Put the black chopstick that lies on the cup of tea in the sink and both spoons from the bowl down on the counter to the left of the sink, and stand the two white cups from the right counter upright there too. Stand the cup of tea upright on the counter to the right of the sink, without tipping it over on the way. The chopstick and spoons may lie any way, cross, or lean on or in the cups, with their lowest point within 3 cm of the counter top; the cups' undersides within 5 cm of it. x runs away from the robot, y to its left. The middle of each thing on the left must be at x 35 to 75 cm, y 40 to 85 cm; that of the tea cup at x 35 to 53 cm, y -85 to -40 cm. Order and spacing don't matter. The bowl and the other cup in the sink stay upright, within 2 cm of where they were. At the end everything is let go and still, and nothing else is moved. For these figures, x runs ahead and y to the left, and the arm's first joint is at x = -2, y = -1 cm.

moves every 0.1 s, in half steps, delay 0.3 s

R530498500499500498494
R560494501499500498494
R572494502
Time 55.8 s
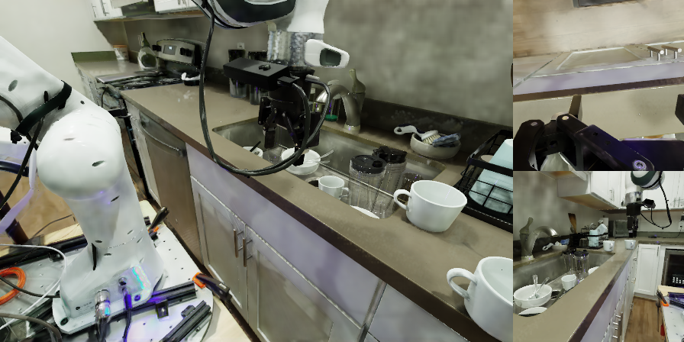C530 R512558362495600497445500583088e403467330

R592494502498500496494
R602494503498500496494
R609494504498500496495
R615492506496500497493
R617492506496500497493
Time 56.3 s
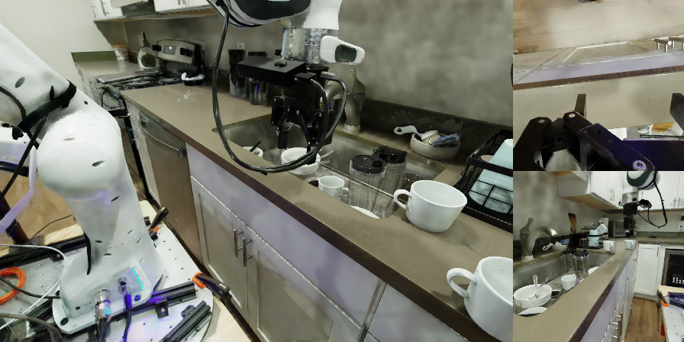C530 R520557362497600496446502584078e410465333

R617494506498498496493
R618494508498498496493
R617494506498500496493
R616494507497500495495
R617496506499500494494
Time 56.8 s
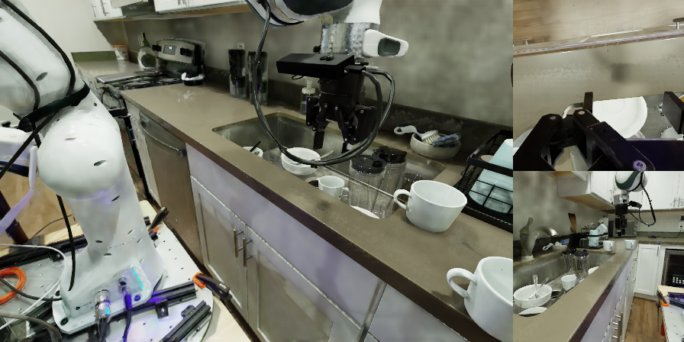C530 R538556362499600493447506584068e424462340

R617498506499498494494
R617498505498498496494
R618504504497498495493
R614510504497500495493
R604514502497500495495
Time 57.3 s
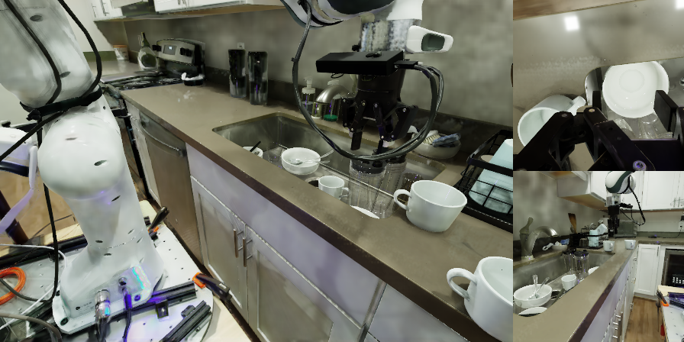C530 R557555362503600491448509585055e439463348

R585512501
R572516499
R560518497
R550518495
R541514496
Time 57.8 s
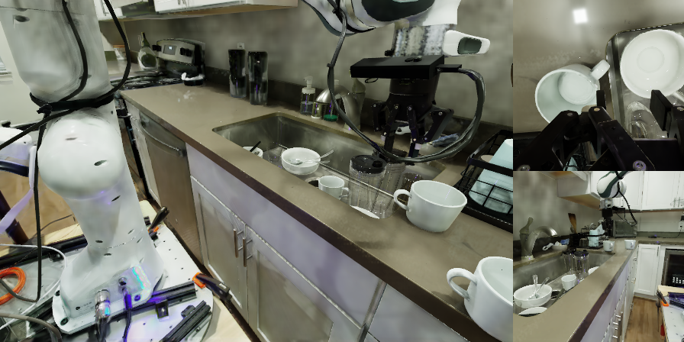C530 R572557363505599489449512585047e452466355

R532514496501498497495
R525514496501498497495
R520516496
R518516495
R518518495
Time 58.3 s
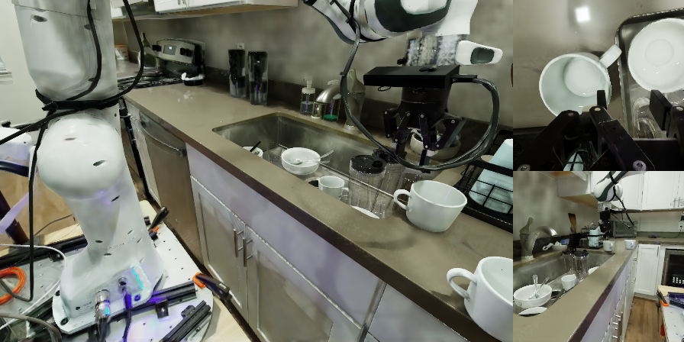C530 R578560363505599488449513585044e458469357

R516514496
R514510497
R512506498
R511502499
R508500498
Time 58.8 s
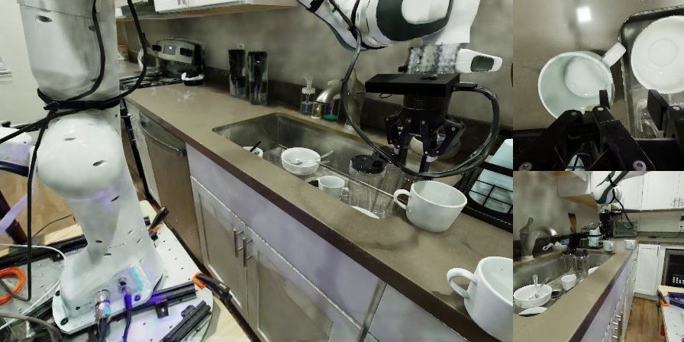C530 R579563362505599487449513585042e460469358

R505500497
hold
hold
hold
hold
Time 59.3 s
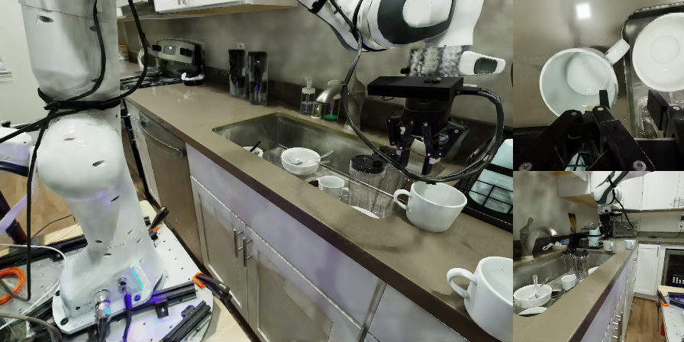C530 R581564362506599488448513585042e461470358

R503516494
R506532485
R507548483
R504558482
R500556487
R495548491
R494530497
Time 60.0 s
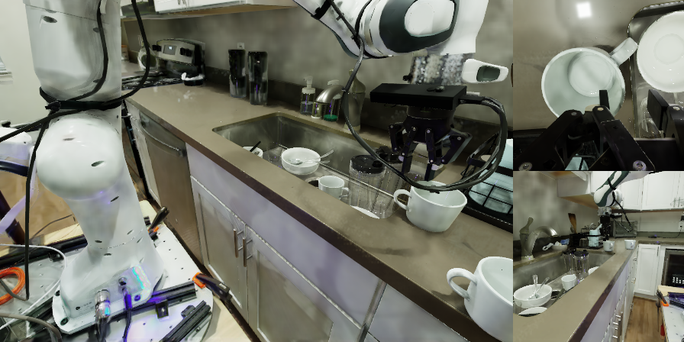C530 R582568360506599488448513585042e462471359

R492514498
R491504500
R489500501
R488500500502500499460
R488500500502500499460
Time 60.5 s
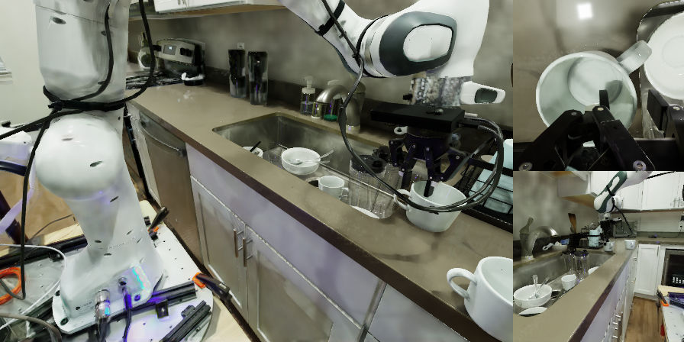C530 R583575359506599488448513585042e466472360

R488500500502500499462
R488498500502500499472
R489496501502500499481
R491494500502500499491
R494494501500500500494
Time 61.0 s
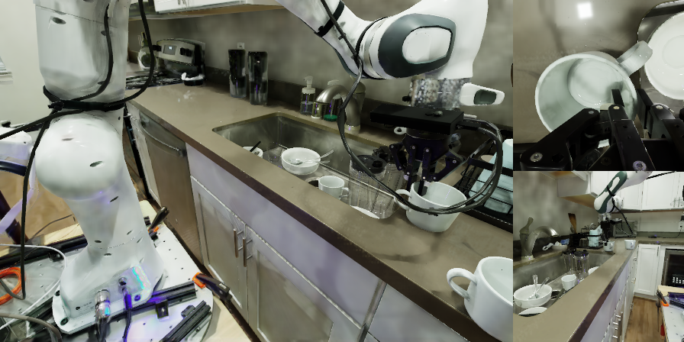C530 R583575359506599488448513585014e465472360

R496494502500500500494
R501494502500500500494
R504494503
R504494503
R504494503
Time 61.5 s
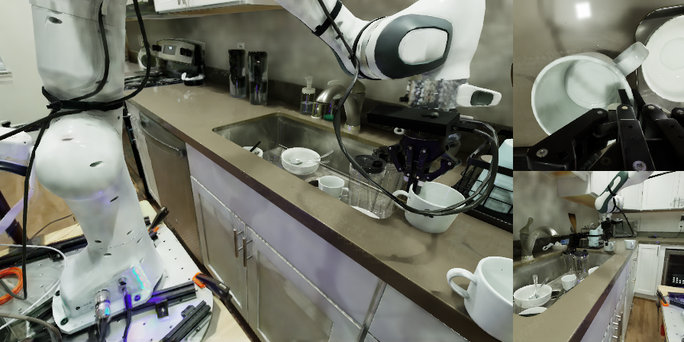C530 R582575359506599489448513585007e464472359

R504494503
R504478503
R504462503
R503450501
R502442499
R493440504
R486442508497498504494
R468446524495496503494
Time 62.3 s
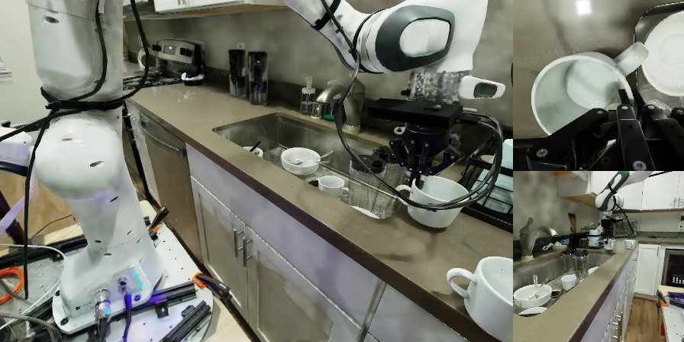C530 R582571359508599490449513585007e463471358

R456450536495496503494
R450458541495496503494
R456472528
R457484521495502503494
R459492513495502503494
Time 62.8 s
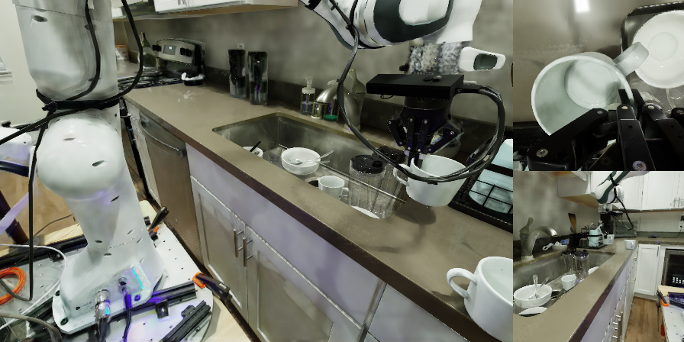C530 R580561364508599491446512583007e458468357

R461494512495502503494
R464494513495502503494
R467494511495502503494
R471492509494504501494
R473494505494504501494
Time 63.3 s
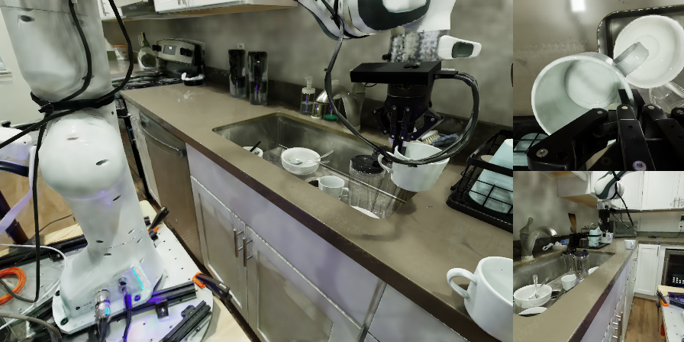C530 R574558369508599492444511582007e453466356

R475494504494504501494
R475494504494504501494
R480494502494504501494
R484496500494504501494
R488496495494504501494
